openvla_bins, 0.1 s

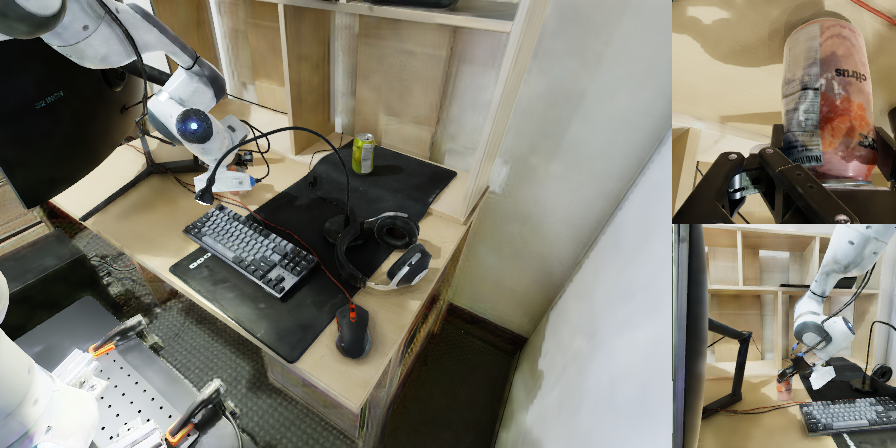R -299 -170 1028, -6 7 100, -100 4 -6, 66. Camera 628, 0 -76 -65

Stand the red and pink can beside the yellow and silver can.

128 121 122 128 128 128 191
